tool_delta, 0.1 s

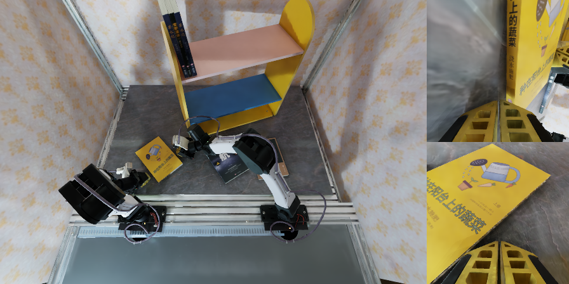R -178 841 411, -80 59 5, 4 -3 100, 0. L -311 842 271, 56 68 47, 52 -73 44, 0. Camera 854, 0 87 48, 100 0 0

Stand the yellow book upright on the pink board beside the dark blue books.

R473489508501492504500 L500496509505499501500
